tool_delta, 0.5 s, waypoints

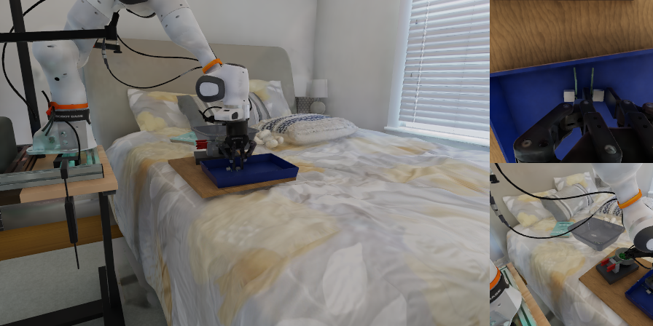R -25 298 1097, 2 100 2, 98 -2 21, 25. Camera 344, 0 25 97, 100 0 0

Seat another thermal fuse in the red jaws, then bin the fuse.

R501498497500500500475
